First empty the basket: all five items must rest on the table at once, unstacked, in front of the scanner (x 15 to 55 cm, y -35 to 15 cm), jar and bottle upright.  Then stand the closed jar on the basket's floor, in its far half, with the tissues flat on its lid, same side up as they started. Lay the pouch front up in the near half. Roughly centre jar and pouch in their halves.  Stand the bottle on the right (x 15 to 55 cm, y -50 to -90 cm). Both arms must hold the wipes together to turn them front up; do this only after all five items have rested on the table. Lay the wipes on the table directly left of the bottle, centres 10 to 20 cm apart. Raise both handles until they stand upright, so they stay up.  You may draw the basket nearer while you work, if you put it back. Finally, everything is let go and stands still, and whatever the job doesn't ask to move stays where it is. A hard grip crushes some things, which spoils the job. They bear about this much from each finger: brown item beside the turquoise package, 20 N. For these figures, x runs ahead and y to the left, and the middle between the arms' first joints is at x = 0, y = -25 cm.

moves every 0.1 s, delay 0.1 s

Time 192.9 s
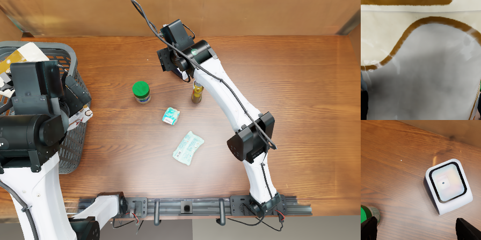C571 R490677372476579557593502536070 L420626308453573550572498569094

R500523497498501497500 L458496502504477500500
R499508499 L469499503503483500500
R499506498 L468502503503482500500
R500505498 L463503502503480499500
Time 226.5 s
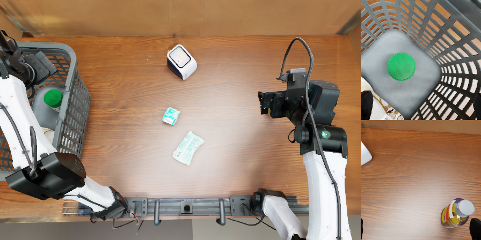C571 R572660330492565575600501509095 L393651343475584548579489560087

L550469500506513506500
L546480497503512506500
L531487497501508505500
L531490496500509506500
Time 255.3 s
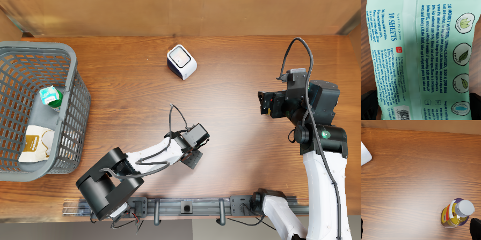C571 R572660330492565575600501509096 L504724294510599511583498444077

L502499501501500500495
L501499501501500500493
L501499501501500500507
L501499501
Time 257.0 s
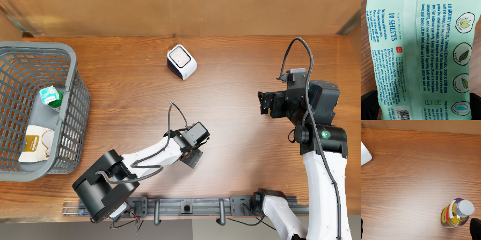C571 R572660330492565575600501509096 L504721294510599511583498444076

hold
R493499503503501507500 L500485500
R486498506506502514500 L500470500
R486500503504501513500 L503473502
R483503501502500516500 L505470505501498496500
R481502502503500517500 L501469503499496496500
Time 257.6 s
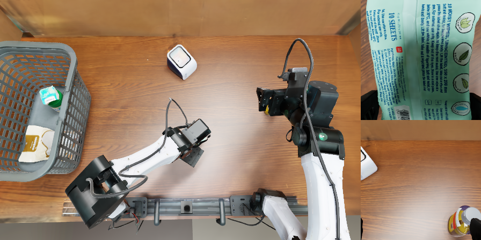C571 R570658332489559580599509507096 L504712295511599512583498444076

R480503502503499518500 L501466503499495495500
R478503502503499521500 L505462509499490488500
R475502503503498524500 L504463511498486484500
R472502502502497527500 L504467512496484482500
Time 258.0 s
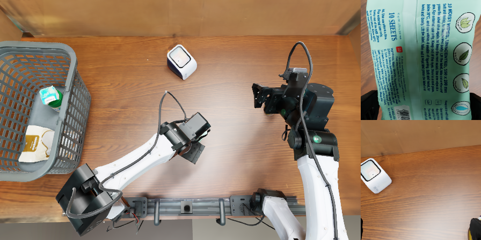C571 R565657335480549585596526508096 L505700297519597514586490450076

R471502501502497528500 L505470511494484480500
R470502500500496529500 L505474511493485479500
R470503499499495529500 L506475511493486479500
R471503498498494529500 L508474511493486478500
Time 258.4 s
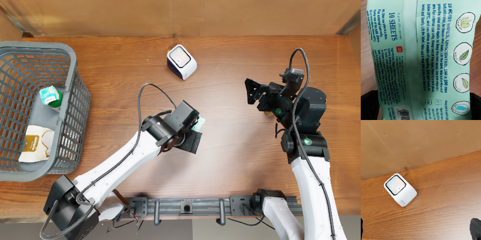C571 R557656337467536587586549513096 L505690302536592515590471466076

R471504497497492529500 L508474511493487477500
R471504496495491528500 L508472512493488476500
R471505495494490528500 L507472511492489476500
R471507495492489527500 L506473510491490475500
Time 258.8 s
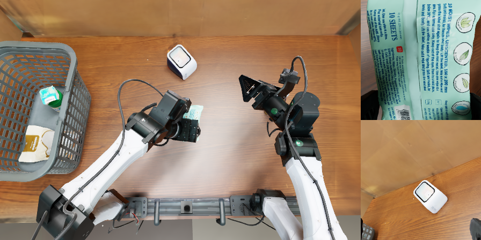C571 R549653338454521586569569521096 L506681307554582519584450480076

R472509495491488527500 L506472510491491475500
R472509494490487526500 L504471509491492475500
R472509492489486526500 L504472508490494475500
R472509491488485525500 L502471508490496474500
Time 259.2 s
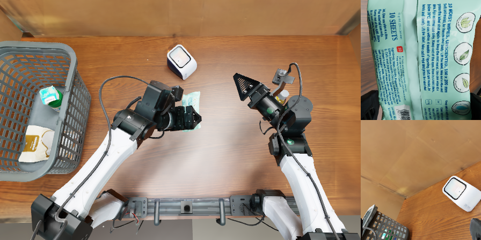C571 R542652338441508580547584527096 L507670314571567524570429491076

R473510490487485524500 L502470508489498473500
R474511489485484523500 L500468507489500473500
R474510489485483522500 L500466506489502473500
R475510488484482520500 L498464505491505474500
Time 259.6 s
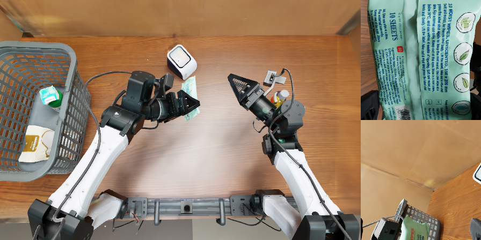C571 R534650336429495571521594528096 L506658320585546526548413497076

R476511488484483518500 L498464504491507475500
R482511489486486514500 L499473502492508481500
R482510489486485513500 L501487498492507488500
R480509488486484514500 L502498498493505493500
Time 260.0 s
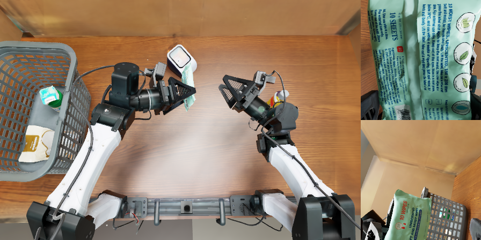C571 R528650333421488561502598522096 L505647322593528522529404498076

R478510486485482514500 L502503500495504496500
R480512487484483512500 L501505502495503498500
R484512489484485510500 L500507502496502499500
R489511492488489506500 L500507503496501499500
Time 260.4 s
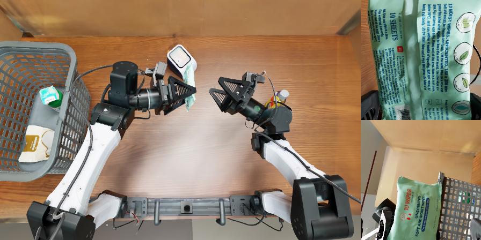C571 R522649330415480548485598514096 L506647321595526519527404500076

R491511493489491504500 L500505502
R491509493491491504500 L500503501
R491508492492491504500 L500502501
R491509493491491504500
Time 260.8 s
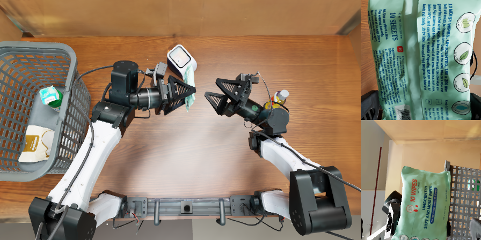C571 R520649328412478543479597506096 L506648322595526518526404503076

R490509493492491504500
R492509494493492503500
R494509497493495501500
R497508498495497500500
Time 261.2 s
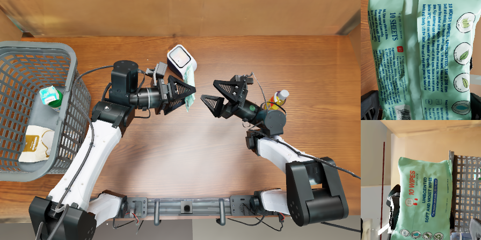C571 R518650326411476538474597500096 L506648322595526518526403502076

R497506498497498500500
R498506498498498499500
R498506498
R499506499
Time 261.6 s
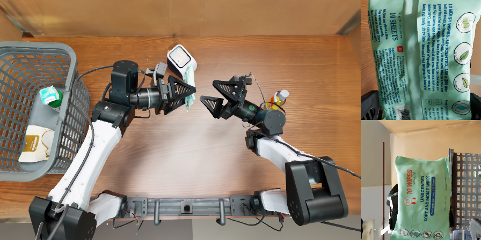C571 R517650326410476537474597499096 L506648322595526518526403502076

R499505500
R499504500
hold
hold
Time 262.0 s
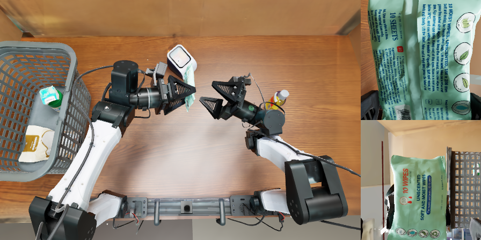C571 R517651326410477536475597497096 L506648322595526518526403502076

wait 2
R488498505
R478496509
R476491512
R481481516506504502500
R486479517506505502500
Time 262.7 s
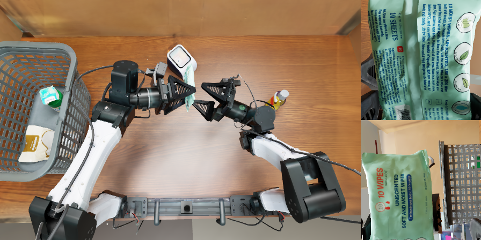C571 R510654326408481533477597491096 L506648322595526518526403502076

R488481516506505502500
R491482515506505502500
R492483513505505502500
R496484512505505502500
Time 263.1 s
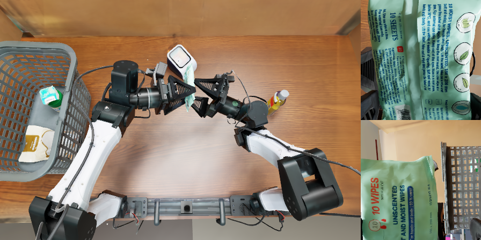C571 R505652329408481534477597492096 L505648322595526518526403502076

R495484510505504502500
R494484510505503502500 L502501499
R492483510505503502500 L502501498
R491483509505503502500 L502501497
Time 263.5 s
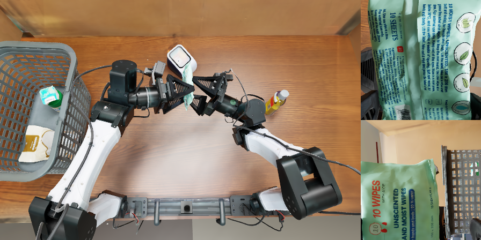C571 R504652330409481536477597493096 L505648323594526520526404502076

R493483507505502502495 L503501496
R495485506504502502495 L503500496
R499488507504502502494 L502500496
R499489507503502502494 L502500497
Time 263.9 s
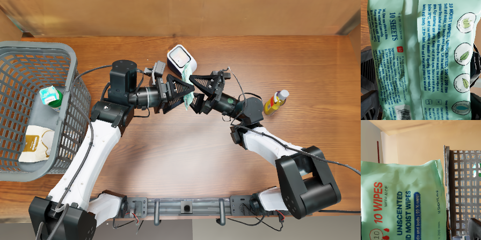C571 R502651331409480535476597494090 L505648323594527520527404503076

R499489506503502501494 L502500497
R499490506503502501494 L502500497
R500492505502502501500 L501500498
R500494504
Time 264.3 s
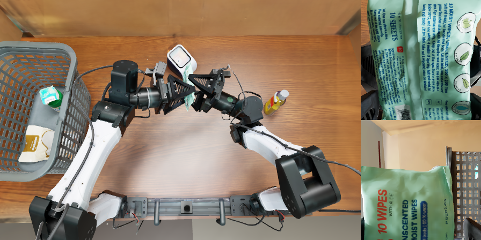C571 R501649332409479536476597496083 L506648322595526518526403503076

R501496503
R501497501 L498501502
R501498501 L498501502
R500498500501500500495 L498501502
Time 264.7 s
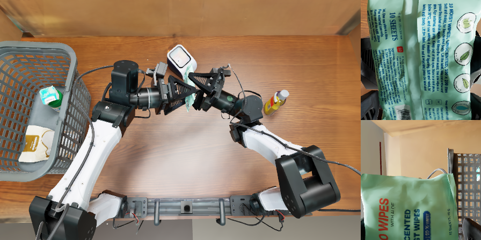C571 R501648332409478536475597496083 L506648322595526517526403502076

R500498500501500500495 L498501502
R500499500501500500494 L498501502
R500500500500500500494 L498501502
R500500500500500500494 L499500502
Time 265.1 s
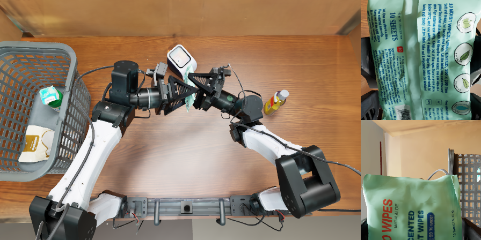C571 R501648332410478536475597497074 L506648321595526517526403503076

R500500500500500500494
R500500499500500500494
R500500499500500500494
R500500499500500500495
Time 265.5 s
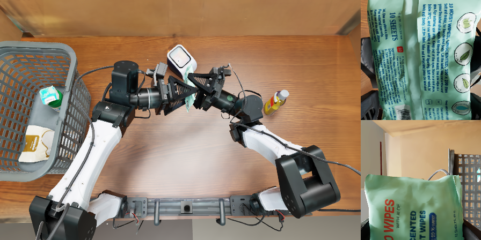C571 R501648332410478537475597497071 L506648321595526517526403503076

R500500499500500500507
hold
hold
hold
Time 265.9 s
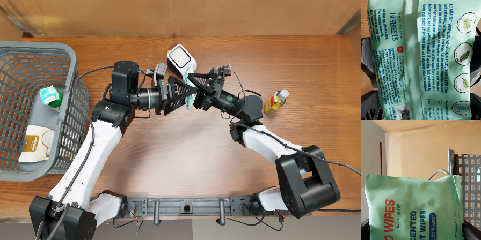C571 R501648332410478537475597497071 L506648322595526517526403503076

hold
R500501499500500493500 L500499501501500493500
R500502499500500486500 L500499501501500486500
R500499496502498482500 L499499497500501481500
R500498492502496481500 L497497494499502480500
R499499491502494481500 L497497492498503480500
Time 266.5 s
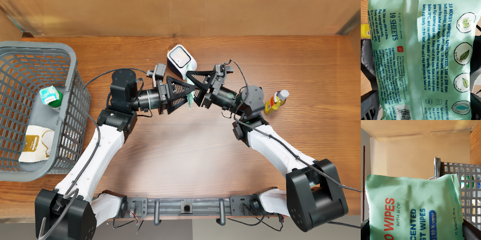C571 R502648334409496541495600499071 L506648323598506521507400499076

R500501492500494482500 L498499493497504481500
R499505493498495482500 L498503495495504481500
R500506493498495482500 L498504496494504481500
R501504496498497489500 L499503498494503488500
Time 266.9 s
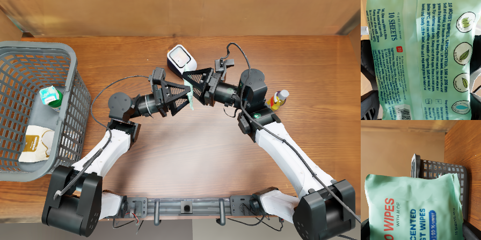C571 R501648333409515538517599501071 L506647322597485519485401496076

R501502499498499496500 L499503500494501495500
R501502500 L499501501496500498500
R501502500 L499501501496500499500
L499501501497500499500
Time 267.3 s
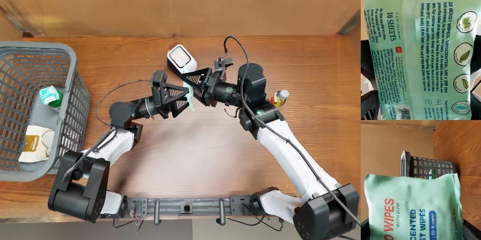C571 R501649332410522537523597498071 L506647321596479517479402499076

L499501501497500499500
L499501501497499499500
L499501501
L499500502
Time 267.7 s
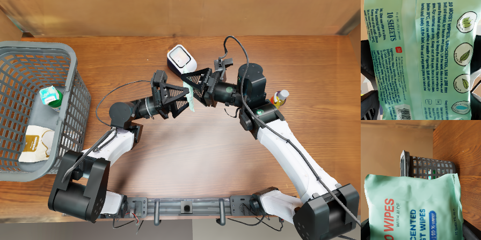C571 R501649332410523537523597497071 L506648321596479517479402500076

L499500502
L499500502
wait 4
L499499501500500499518
L499499501500500500518
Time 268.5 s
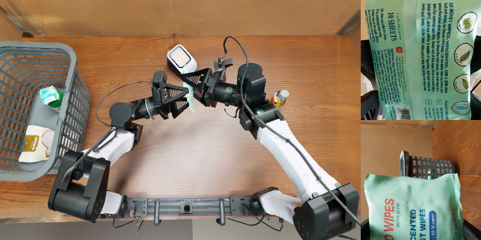C571 R501650332410523536524597497071 L505647322596478518477403502084

L500501500501500501509
L501503498
L501501497503502502500
L501501496503502502500
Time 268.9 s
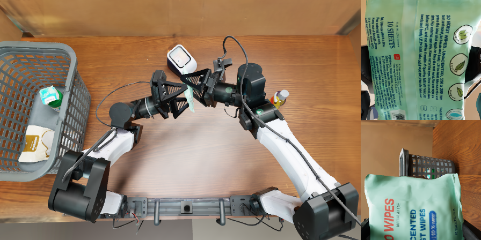C571 R501650332409523535524597498071 L505647323595478520477403503093

L501501497503502501500
L501501497502502501500
L501501497
L501501499
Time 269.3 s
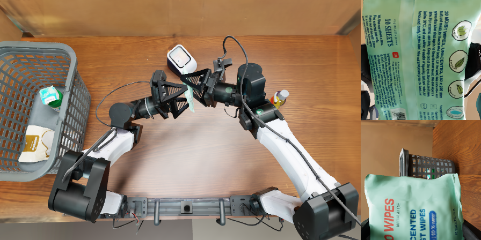C571 R501650332409523535524597498071 L505647322596478519477403501093

R515496501
R530492501
R541488501502501500500
R530483498505499500500
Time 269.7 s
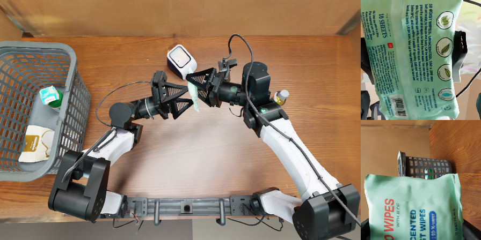C571 R509651333411525537524597491071 L505648322596479518478402502093

R527488499508500496500
R530496502508503493500
R535501506510506491500
R532507509511507486500 L493498513499492501500
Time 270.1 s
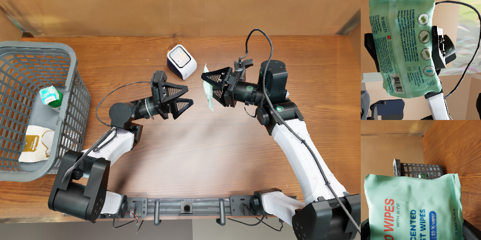C571 R518652334413529540527596489071 L505648322596478518478402501093

R528516511511507482500 L487496525498485501500
R521512511511506484500 L486491523501484501500
R522517515511507481500 L483480524506481501500
R525525516509508477500 L480478529506478503500
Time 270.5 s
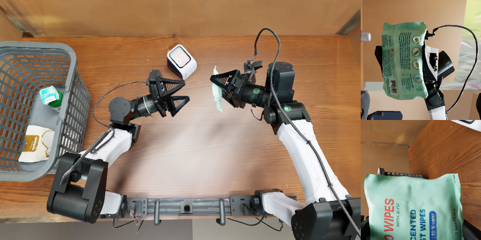C571 R526659336421540546541591492071 L502651329594484531481402508093

R521520514507507481500 L483479523507482502500
R523523515507506479500 L481478524508480504500
R525528516506505476500 L478481527505478506500
R528534516505505472500 L474479530506475508500
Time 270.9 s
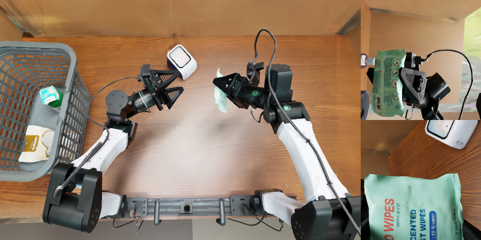C571 R531667338432553551557582492071 L497651337587491549486401507093

R530535517505504470500 L471476531508474510500
R530533515504502469500 L470477530507475512500
R529532514504500469500 L469478529507475514500
R529531513503498468500 L468477527507476516500
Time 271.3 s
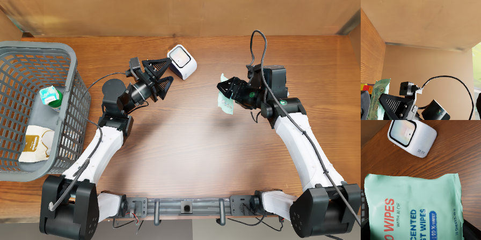C571 R539679341450569552577563489071 L489650347573503568497400507093

R529532512502496468500 L468477525506476517500
R527532511501494468500 L467477523505477518500
R526532509499493469500 L467477521505478519500
R526534507498492469500 L466477519504479520500
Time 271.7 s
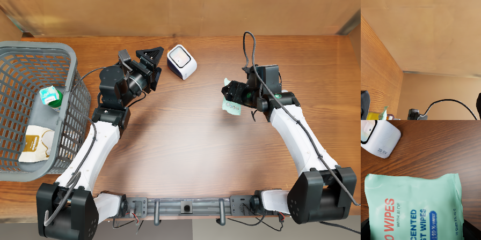C571 R546691343469582548592539492071 L481649355556517581514402511093

R526536507498492469500 L466478518503480521500
R520524505499494477500 L474481512504486516500
R517526505499494481500 L477484511504488514495
R515531505499495483500 L479492510500489514495
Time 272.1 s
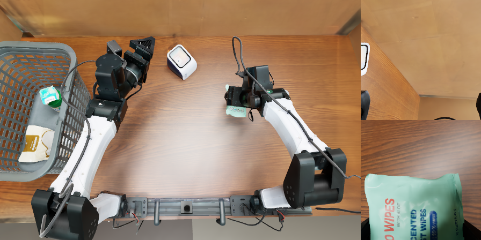C571 R552700344485589543598518497071 L474645360539525588529405514091

R514542502497494483500 L479493511499489515493
R512551495495496486500 L476492512498488517493
R510555491495497490500 L474493512497487518493
R507546490496498493500 L477492510498489516493
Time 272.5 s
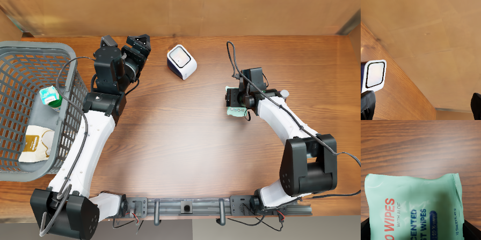C571 R554712348492590544600508501071 L468645363526535590542412522081

R505538489496498494500 L475492510498489518493
R505531490496499495500 L473493510496488520493
R504523490497499495500 L470493511494488523493
R504517489496499495500 L468492510494488524493
